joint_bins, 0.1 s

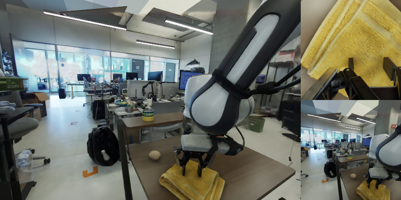R joints 30 45 -8 -112 11 157 41, 553 216 35, 0 -1 -100, 45 89 -1, 52. Camera 263 511 367, 90 -39 -18, -39 -92 3

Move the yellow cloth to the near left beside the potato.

128 126 128 127 128 127 128 144
